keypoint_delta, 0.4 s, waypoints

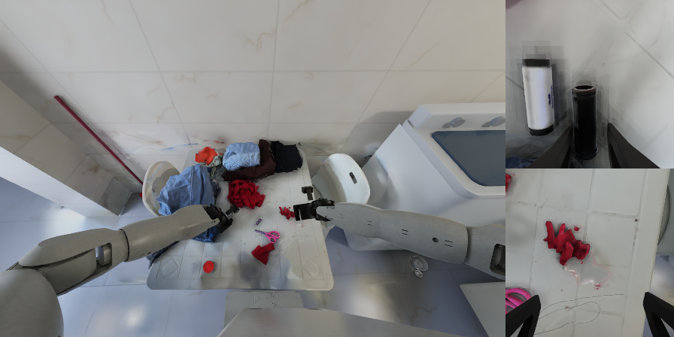R 239 777 321, -6 93 37, 99 1 14, 89. L -150 912 303, 17 98 13, 64 -1 -77, 31. Base. Camera 930, -1 81 59, 100 1 0

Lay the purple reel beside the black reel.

R500500500496500499504500501 L504496499504499495499499503 B500500500
